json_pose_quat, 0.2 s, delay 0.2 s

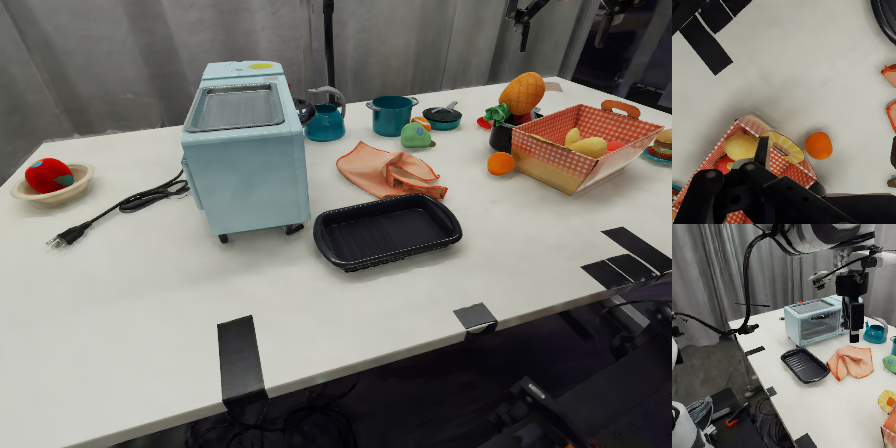R 478 -118 288, -4 -12 -99, 71 69 -11, 88. Camera 139 384 399, 72 -31 -63, -42 -91 -3
{"arm": {"position": [0.478, -0.118, 0.288], "rotation": [0.007, 0.388, 0.919, -0.064], "gripper": 0.088}}

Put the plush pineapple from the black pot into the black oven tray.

{"arm": {"position": [0.573, -0.220, 0.264], "rotation": [0.005, 0.497, 0.867, -0.038]}}
